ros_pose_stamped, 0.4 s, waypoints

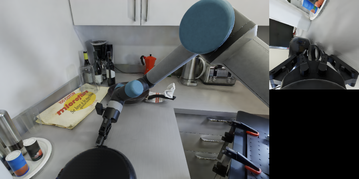R 639 308 466, -31 83 -47, 40 -33 -85, 51. Camera 276 529 921, 55 -70 -45, -79 -62 0
pose: {position: {x: 0.6389, y: 0.3084, z: 0.4660}, orientation: {x: -0.815, y: -0.261, z: 0.022, w: 0.517}}
gripper: {position: 0.0509}

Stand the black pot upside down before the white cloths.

pose: {position: {x: 0.6654, y: 0.2860, z: 0.4954}, orientation: {x: -0.826, y: -0.276, z: 0.004, w: 0.491}}
